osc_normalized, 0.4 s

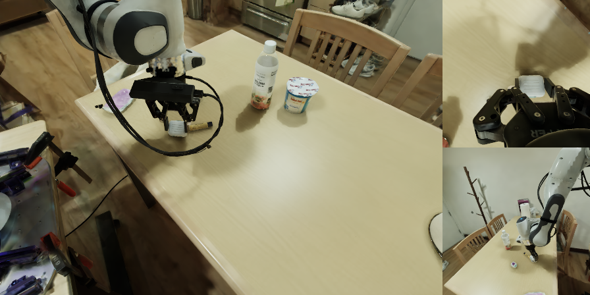R 480 39 34, -9 -12 -99, -81 59 0, 52. Camera 359 -421 516, 31 54 -78, 87 -50 0

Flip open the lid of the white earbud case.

[-0.026, -0.042, 0.010, 0.378, -0.270, 0.002, 0.04]
